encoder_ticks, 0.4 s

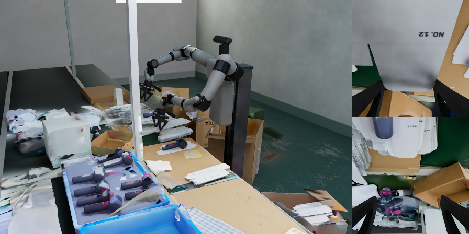R joints -32 89 -30 -119 -79 -55 -19, 410 -347 244, 34 3 -94, -11 99 0, 77. L joints -35 7 -74 -95 -69 2 -87, 370 -139 99, 24 5 -97, -24 97 -1, 60. Camera 928 1691 869, -33 -88 -34, -94 35 0
1687,3058,1712,697,1145,1420,1837,77,1647,2127,1210,970,1264,2073,1063,60

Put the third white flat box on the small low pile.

1687,3058,1712,697,1145,1420,1837,78,1618,2268,1209,869,1291,2051,1102,57
